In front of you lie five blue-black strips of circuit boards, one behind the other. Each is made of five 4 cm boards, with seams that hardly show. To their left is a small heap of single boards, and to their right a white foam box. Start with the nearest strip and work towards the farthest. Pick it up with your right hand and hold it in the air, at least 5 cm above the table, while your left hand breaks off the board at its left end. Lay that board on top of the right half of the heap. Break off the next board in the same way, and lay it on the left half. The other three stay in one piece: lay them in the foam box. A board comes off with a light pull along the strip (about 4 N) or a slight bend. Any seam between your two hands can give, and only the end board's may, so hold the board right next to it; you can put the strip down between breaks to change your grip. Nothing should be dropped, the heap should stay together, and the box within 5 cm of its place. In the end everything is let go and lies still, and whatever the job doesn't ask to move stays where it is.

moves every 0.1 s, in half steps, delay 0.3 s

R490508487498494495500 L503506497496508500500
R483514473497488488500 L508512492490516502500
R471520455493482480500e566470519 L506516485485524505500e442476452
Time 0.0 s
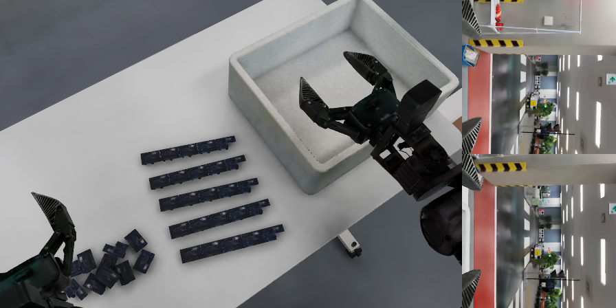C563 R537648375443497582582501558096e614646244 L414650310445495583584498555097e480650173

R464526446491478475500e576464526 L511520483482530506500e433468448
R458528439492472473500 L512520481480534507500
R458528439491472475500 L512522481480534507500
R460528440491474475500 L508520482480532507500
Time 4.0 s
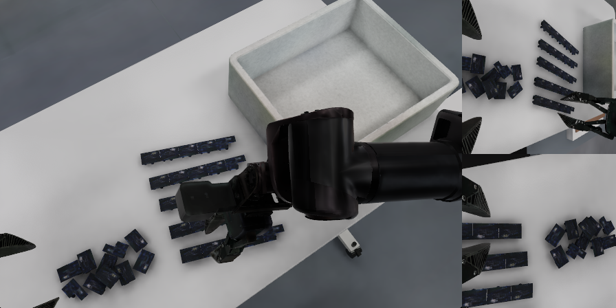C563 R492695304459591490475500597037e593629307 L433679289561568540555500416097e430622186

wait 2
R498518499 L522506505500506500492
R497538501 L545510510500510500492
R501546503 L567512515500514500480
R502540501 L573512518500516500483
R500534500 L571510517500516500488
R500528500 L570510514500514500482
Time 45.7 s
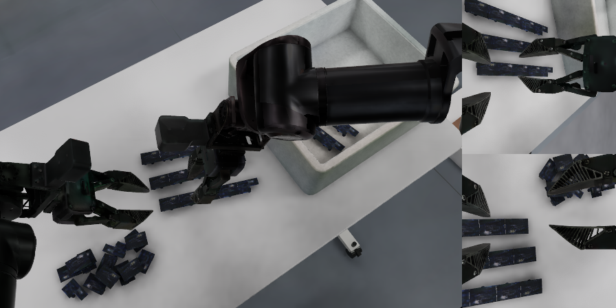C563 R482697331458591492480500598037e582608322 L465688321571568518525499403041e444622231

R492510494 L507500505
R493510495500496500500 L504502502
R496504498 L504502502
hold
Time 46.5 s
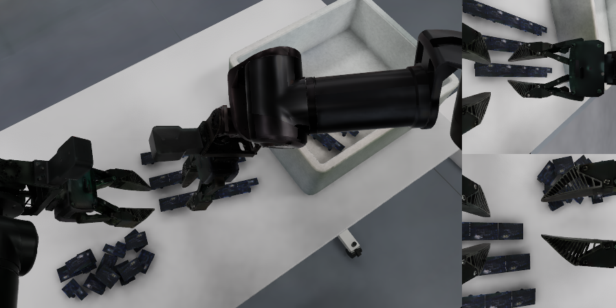C563 R480700329459591490476500597037e579609321 L466688322571568517524499403041e445621232

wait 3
R500518500
R500534500
R502540494
R502536494
R502520496498500499462
R503510497499500497462
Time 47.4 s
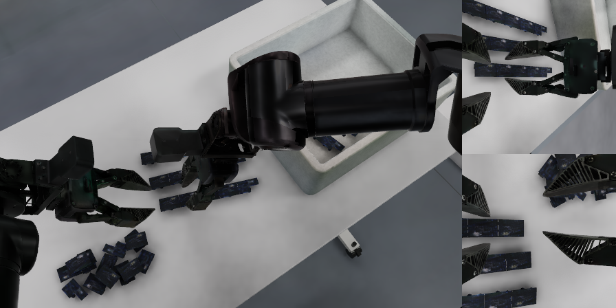C563 R479705330459590490476500597037e579610320 L467688322571568517524499403041e445621232

R501502498500500500472
R499502497500500500475
R501482498500500500475
R502462496500500500475
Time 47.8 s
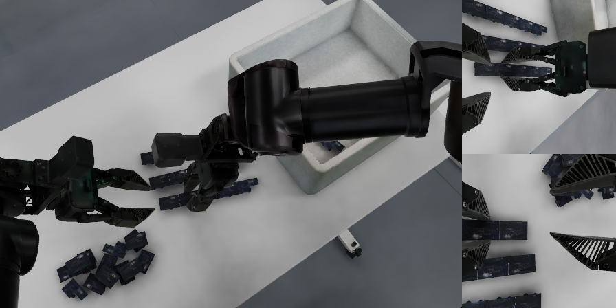C563 R480707330459591490476500597026e578611320 L467688322571568517524499403041e445621232

R501432492
R504418486
R504426484
R504440484
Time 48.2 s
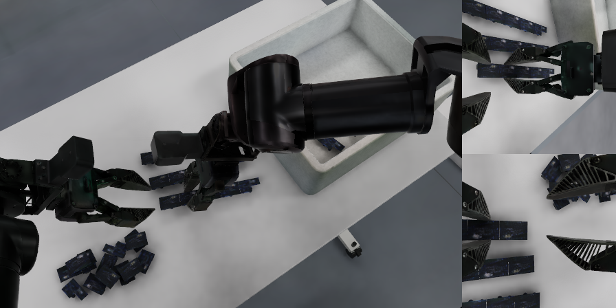C563 R481701328460591490477501597026e579609321 L467688322571568517524499403041e445621232

R505468489
R499486497
hold
hold
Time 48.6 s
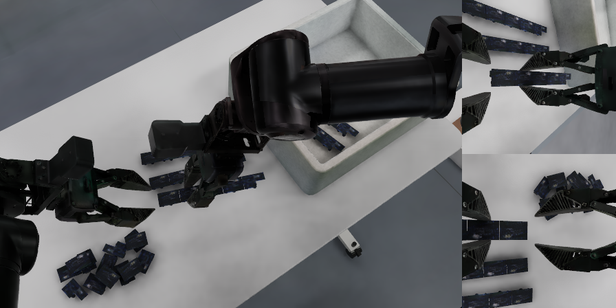C563 R481690325459591490476500597026e582605323 L467688322571568517524499403041e445621232

L520506504500502500500
L542512509
L548512509
L541510506
L523506503500502500460
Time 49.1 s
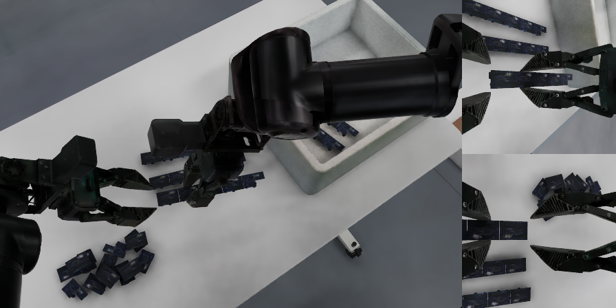C563 R482690325459591490476500597026e583605323 L470689323571568517524500403041e446622232

L512504498500502500460
L501502498500500500468
L498502499500500500474
R497498497 L499502497500500500474
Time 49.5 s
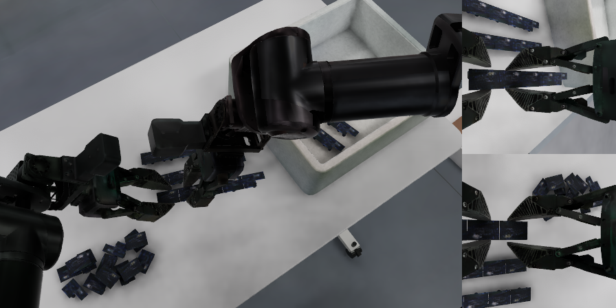C563 R482690326459591490477500597026e583605323 L475690324571568516523500403026e448623233

R497500497 L499502497500500500474
L486502496
L474502494
R498522499 L453504478500496500490
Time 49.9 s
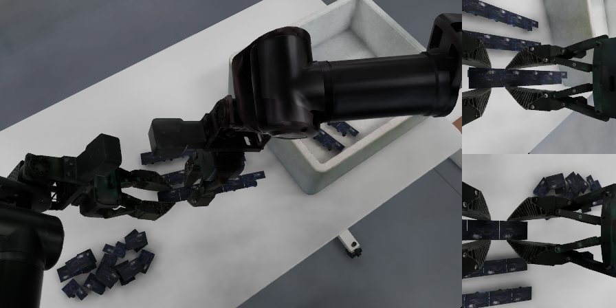C563 R482690326459591490477500597026e583605323 L475690324571568517523500403026e447623233

R500544500 L440504462500494500490
R508546501 L454502470
R509548499 L470508463500494500490
R504554502 L473512450501492498490
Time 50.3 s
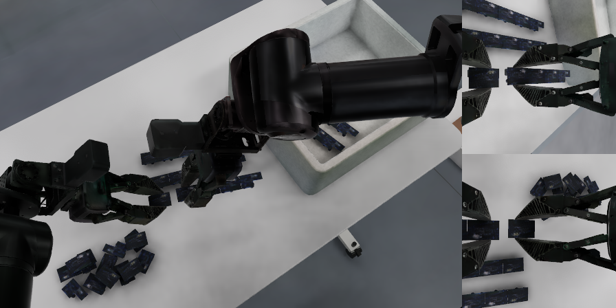C563 R480692325458590490476500597026e582606322 L467691320571569518525500403026e445623229

R509562499 L467518440498490499490e465510424
R508552501 L482528460500494500490e482506455
R506544502 L490542472500498500490
R506528502501500498514 L498540484
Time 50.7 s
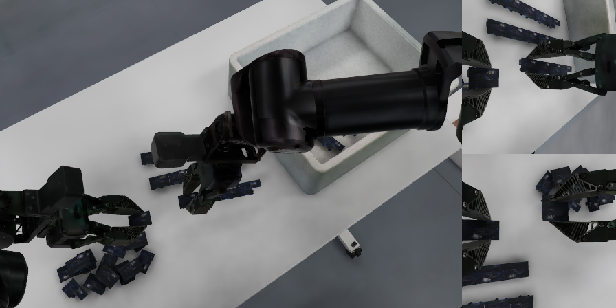C563 R481701325458590490476500597026e581610321 L461693312570568522530500405026e441625220

R506516500501500498510 L499532493
R506506502501502498508 L504514500500500500514
R505506504 L502504501500500500506
R523506507 L500500500500500500505
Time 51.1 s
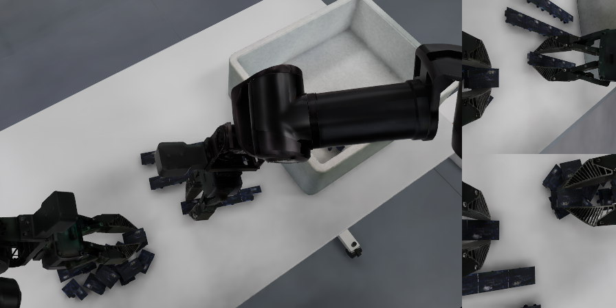C563 R481706325458590489476500597032e581612319 L459700308570568523531500405026e440627217

R543506512
R557506515 L500488500
R557506513 L500476500
R536506508501502498466 L500460500
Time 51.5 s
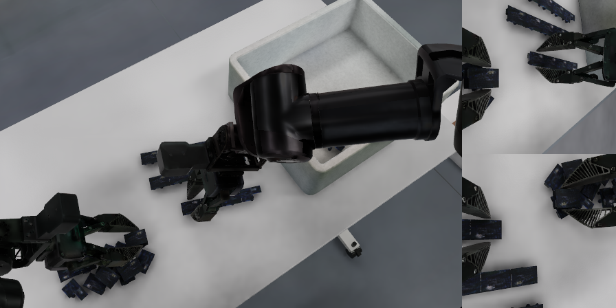C563 R486707326459590490477500597034e584611320 L459701308569568523532500405032e440627217

R516506503501502498466 L500452500
R503502499500500500475 L499446502
R503502499500500500475 L499446502
R504484500500500500475 L499454502
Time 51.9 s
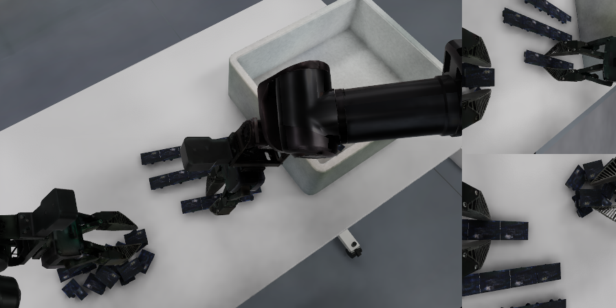C563 R491707328459591490477500597026e589610320 L460695308569569522532499405032e438626214

R506464500 L499460502
R500448504 L499476502
R498448506e509490504 L497488503
R498456506e506494502 L497496501
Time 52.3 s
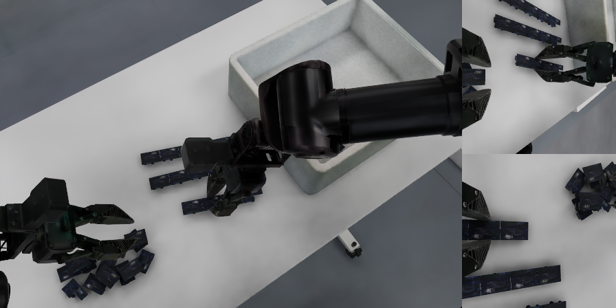C563 R492704327459591490477501597026e590610320 L460687308569568522531499405032e435624212

R497466503 L497496501
R499478502 L499496502
R500480504 L499496502
R501482503
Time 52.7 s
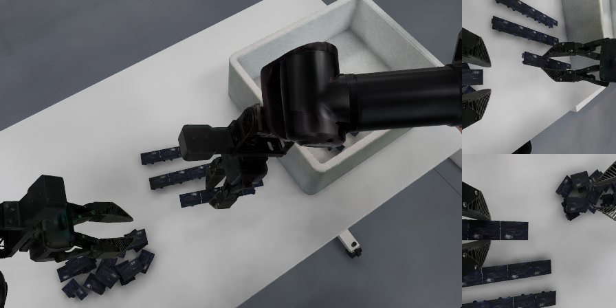C563 R491696327459591490477500597026e592607321 L460686308569568522531499405032e435624211

R501482503
R501482503
R500482504
R500482504
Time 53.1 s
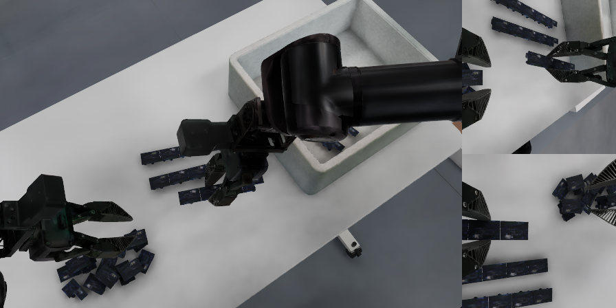C563 R491692327459591490477500597026e592606322 L460685308569568523531500405032e435624211

R501488503
R501494503
hold
hold
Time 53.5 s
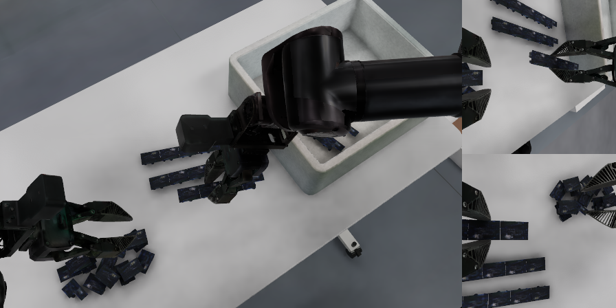C563 R491690328459591490477500597026e592605322 L460685308569568523531500405032e435624211

hold
L516504520500504500500
L533506540500508500500
L551508554500510500509
L551510554500510500509
L551510554500510500507
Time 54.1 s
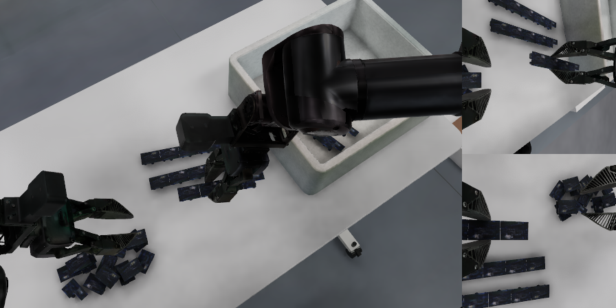C563 R491689328459591490477500597026e592605322 L462686312570568521529500404032e437623216

L532508533499506502500
L538512523
L552518522497502501500
L564516523
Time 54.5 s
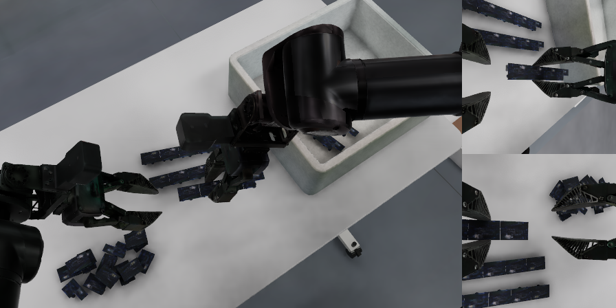C563 R491689328459591490477500597026e593605322 L472686322571568517523501403040e443623228

L552514515
L544514510
L530510502500502500460
L513506499500504500460
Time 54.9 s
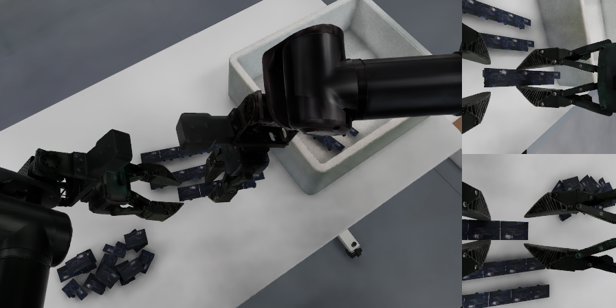C563 R491689328459591490477500597026e593605322 L481689326571568516523500403040e448623233

L503506499500502500469
L503506499500500500474
L501506498500500500474
L501504498499500502474
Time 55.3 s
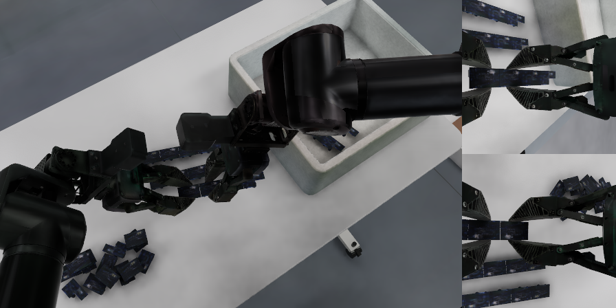C563 R492689328459591490477500597026e593605322 L485690326572568515521500402026e449624234

L487504495
L474504494
R506480507500506500490 L449504481500494500490
R515462515500512500490 L430506470498488499490
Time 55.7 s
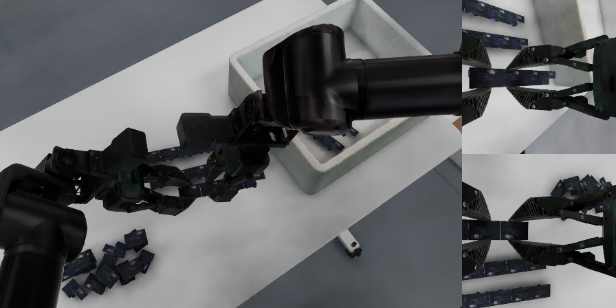C563 R492689328459591490477500597026e593605322 L485690326572568516521500402026e448624233

R512464518502510501490 L449500476500492500490e466494466
R515458521502512501490 L460498470500488500490e463500450
R523446523501516498490 L454500459500484500490
R525436532503518499490 L446504449500480500490
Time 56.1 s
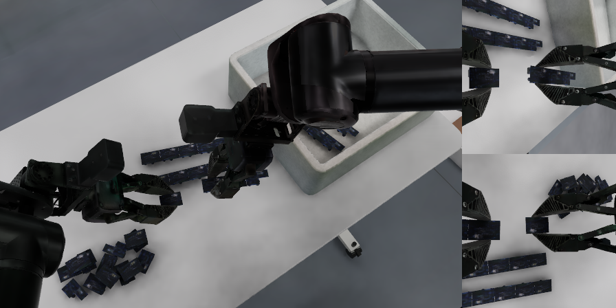C563 R493684329458590492482500598026e595603323 L474691322571568519526500404026e444624227

R531444539502520501490 L451500451500480500490
R541456548502522501490 L452498449501480498490
R548464551502524501490 L452500449501478498490
R551478550500522500490 L450502449500478500490
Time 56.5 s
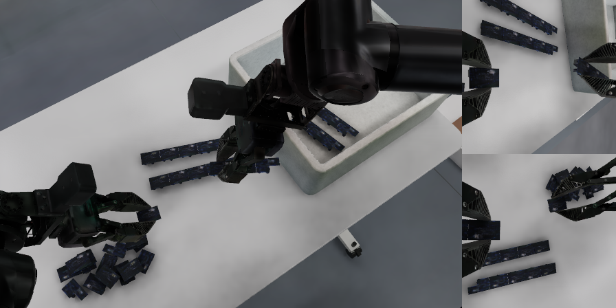C563 R498673334458591497494501600026e599601323 L464691313567569528539500408026e437625213

R555494554500522500490 L452500449502480501490
R559502555501522498490 L449500450502480501490
R559506555501522498490e540478493 L448500448501478498490
R557506556500522500490e540476493 L448500448501478498490
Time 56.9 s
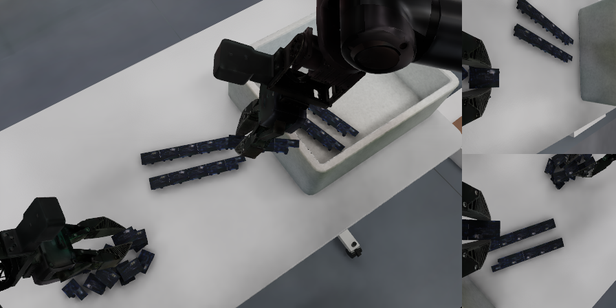C563 R508668344457590504509500600026e606598322 L453692304562569539553500415026e432624197

R562506559501522498490 L448502448500478500490
R561506556501522498490 L453510452500480500490
R559506555501522498490 L456520455498482499490
R559506555499522497490 L459526459498482499490
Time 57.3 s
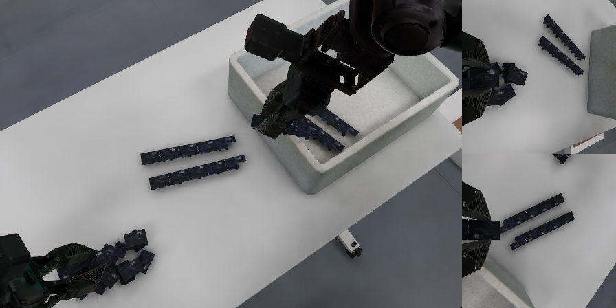C563 R518668354458590510524500597026e613595320 L442693294555568548566500425026e430621184

R559506555498522499490 L472530473500488500490
R559506555500522500490 L487534486
R562508554501522498490 L494534493
R562506554501522498490 L499528497
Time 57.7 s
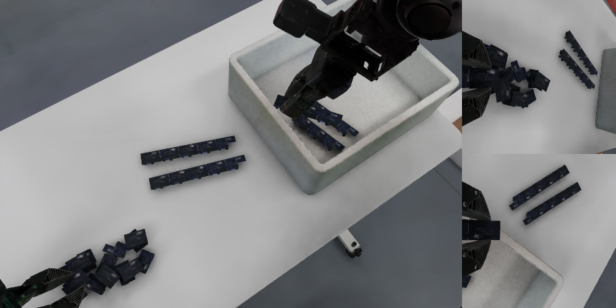C563 R529669365460591516537500593026e618593318 L435698286549569554574500433026e430619177

R560506553500522500490 L503522499
R562506554500522500490 L504516502
R562510554499522497490 L502508501500498500514
R560510553499522497490 L502502501500498500506
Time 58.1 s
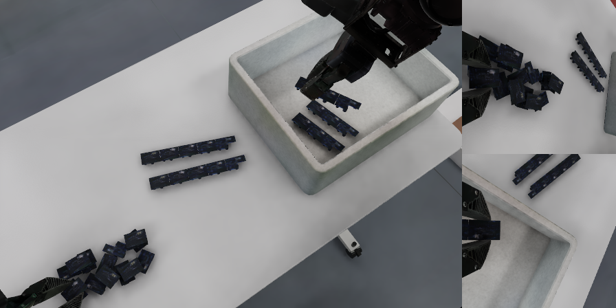C563 R540669375463590522550500586026e622592316 L434703285549569554574500433026e431621177

R558512553500522500490 L503502499500500500505
R549532544500518500490
R544556534499514497490
R534566523499510497490
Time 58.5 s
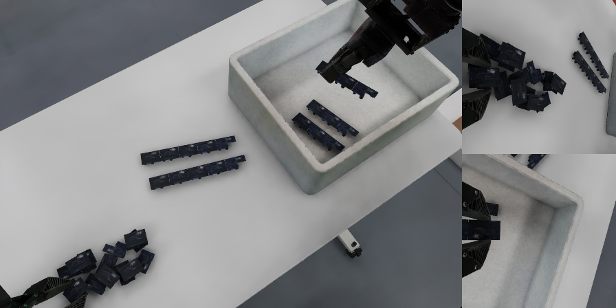C563 R550670386466590527562500578026e623592316 L434704285548568555575500434032e431622177

R522572509499506497490 L500486500
R513580501 L500472500
R507584494 L499464502
R507554494 L498476504
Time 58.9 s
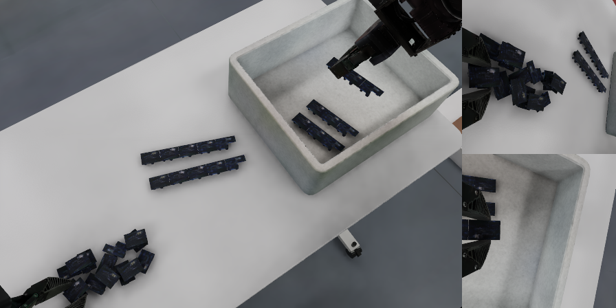C563 R556681392468590530568500573026e623594315 L434704285549569554575500433032e431621177

R507542494 L499466502
R504540502 L499456502
R506548496 L497450503
R506540496 L498460504
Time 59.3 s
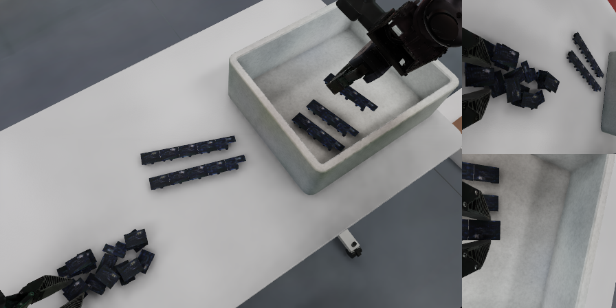C563 R556691392469590530568500573026e621599315 L434699285549569554575499433032e429619175

R508526497 L498472506
R505520498 L498478504
R506516500e495516496 L498478504
R505518498 L497478503
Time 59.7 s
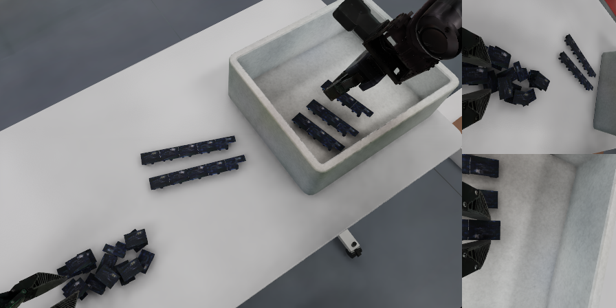C563 R556698391469590529568500573026e619601315 L434691285549569554574500433032e428615173

R503516497 L498478504
R505514498 L497480503
R504514500 L497480503
R504512500 L498484504
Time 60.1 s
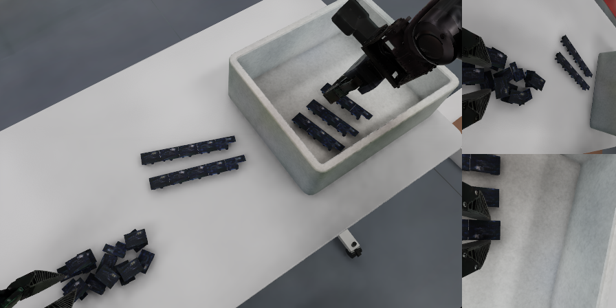C563 R556700391469591529568500573026e619603315 L434688285549569554574499433032e427614172

R505510498498500499514 L498488504
R505508498498500499513 L499492502
R506506500501502498511 L497494501
R504504500501502498505 L499496502
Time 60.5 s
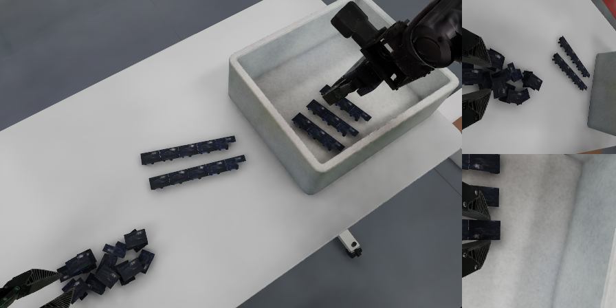C563 R556702391469591529568500573026e618604315 L434686285549569554574500433032e427613172

R503504497 L499496502
L499496502
hold
hold
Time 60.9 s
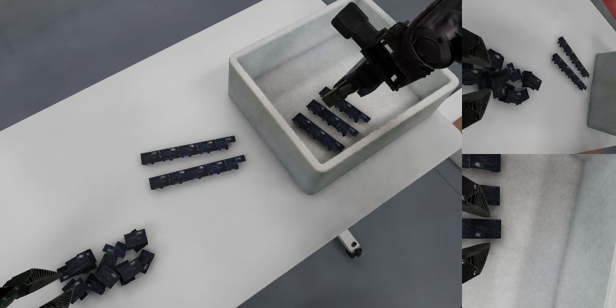C563 R557702391469591529568500573037e618604314 L434686285549568554574500433032e427612172

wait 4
R500484500 L504500506500502500500
R500470500 L510500513500504500500
R498444506 L516502520500508500500
R498428506 L517504520500508500500
R497438507 L513504516501506498500
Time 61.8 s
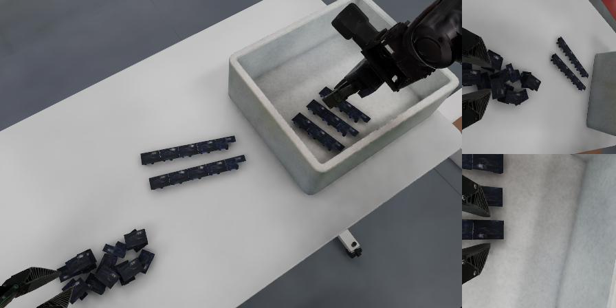C563 R557700390470591528569500573037e619603314 L435685286549568554574500432032e427613173

R496440505 L515504515501506498500
R494432500500496500500 L516504518500508500500
R490418502 L521502522500510500500
R493446506 L513502514
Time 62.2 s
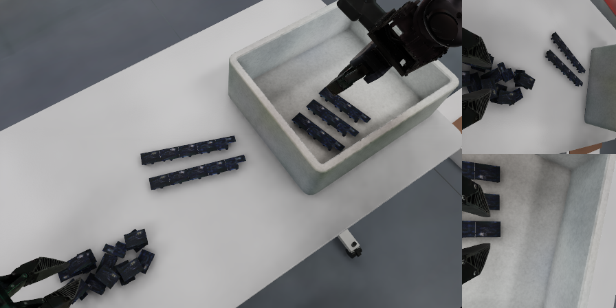C563 R557689390470591528569500573037e621598315 L437686289552568552571500429032e427615177

R478456495504494502500 L515502517500506500500
R465454481502488501500 L517504520498508499500
R451442477501484503500 L524502525498510499500
R444460474502480501500 L522504525500510500500
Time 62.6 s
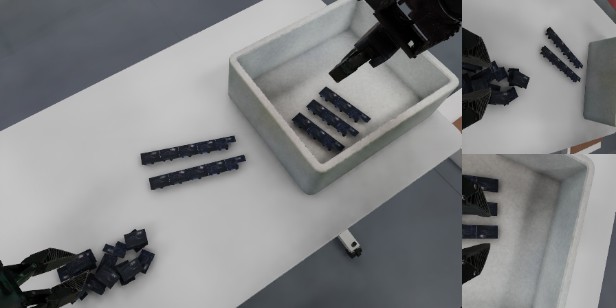C563 R555678389469591528567500575037e622594316 L440686293554568549567500426032e428618181

R435478468502478501500 L521504526500510500500
R430490460500476500500 L522504525500510500500
R457494478500486500500 L515502517500506500500
R455496477500486500500 L513502514500506500505
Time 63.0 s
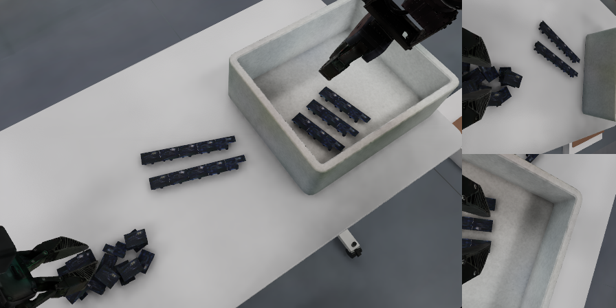C563 R545670384465591524557500582037e621593317 L444686297557568545562500421032e428620187

R447500471500482500500 L518504519500510500505
R428500459499476502500 L524502525500512500500
R456500475500484500500 L515502517500506500500
R458500476502486501500 L513502516500506500500
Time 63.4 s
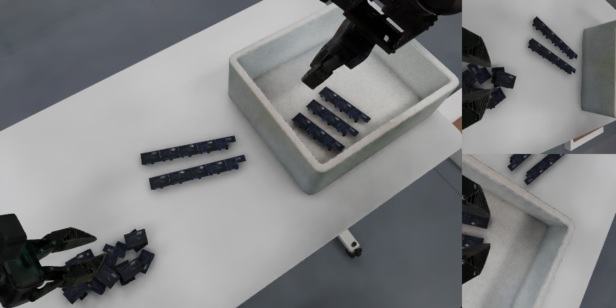C563 R535670378463591519546500589037e617594319 L447686301560568542557500418035e429621192

R447500471502482501500 L517504520500508500500
R430502460500476500500 L524504525500510500500
R454500476500484500500 L515502515500506500500
R456502475500486500500 L513502514498506499500
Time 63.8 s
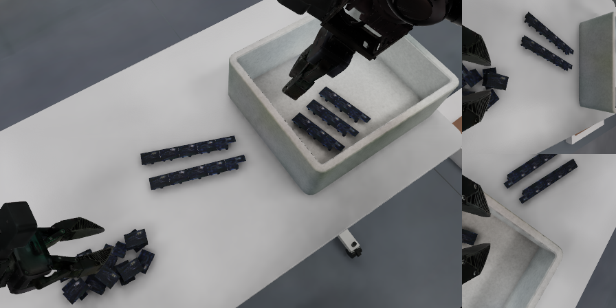C563 R524670371460591514534500594037e611595321 L451687305562568539552500415036e430622198

R447504471502482501500 L517504520498510499500
R430504460500476500500 L523502527500512500500
R456502475500484500500 L513502516500506500500
R457508478502486501500 L513504514500506500500
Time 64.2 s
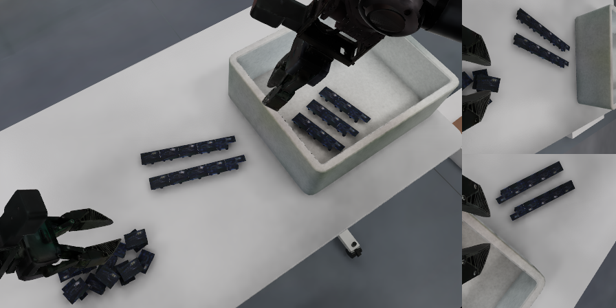C563 R515671366459591510524500597037e606596322 L453687308564568535548500413036e432623203

R452518475502484501500 L518504519500508500500
R436522460500478500500 L524502525500510500500
R462514477500486500500 L513502516499506502500
R463520480500488500500 L513504514499508502500
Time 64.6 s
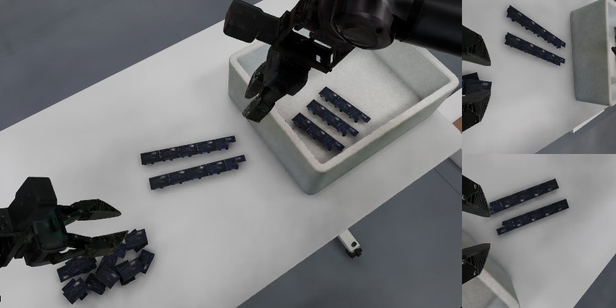C563 R505673360458591505512500599037e600597324 L456687312566568532544500410036e433623209

R457532480500486500500 L518504519500510500500
R443540465498480499500 L524502525500510500505
R467526480501488498500 L513504514
R468530482500490500500 L512502514500506500500
